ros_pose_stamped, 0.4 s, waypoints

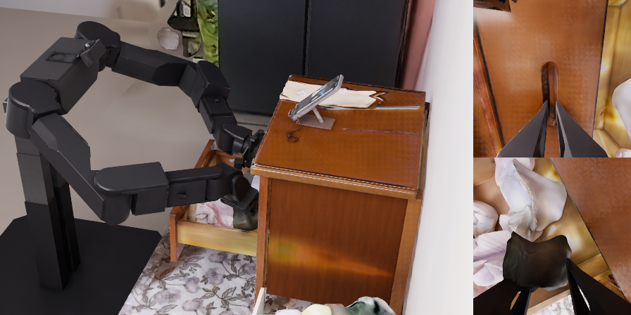R 670 -124 268, 20 43 -88, 89 -45 -2, 46. L 736 15 350, 96 -24 -14, -14 4 -99, 13. Base. Camera 1035 -1731 1509, -20 81 -55, 97 24 0
right_pose: {position: {x: 0.6695, y: -0.1240, z: 0.2679}, orientation: {x: -0.827, y: -0.506, z: -0.204, w: 0.136}}
right_gripper: {position: 0.0458}
left_pose: {position: {x: 0.7359, y: 0.0148, z: 0.3496}, orientation: {x: -0.465, y: 0.596, z: -0.514, w: 0.405}}
left_gripper: {position: 0.0132}
base: {forward: 0.0000, left: 0.0000, turn_left: 0.000}

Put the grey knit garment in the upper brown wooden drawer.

right_pose: {position: {x: 0.6662, y: -0.1302, z: 0.2903}, orientation: {x: -0.826, y: -0.507, z: -0.203, w: 0.138}}
right_gripper: {position: 0.0001}
left_pose: {position: {x: 0.7390, y: 0.0186, z: 0.3501}, orientation: {x: -0.467, y: 0.595, z: -0.512, w: 0.407}}
left_gripper: {position: 0.0217}
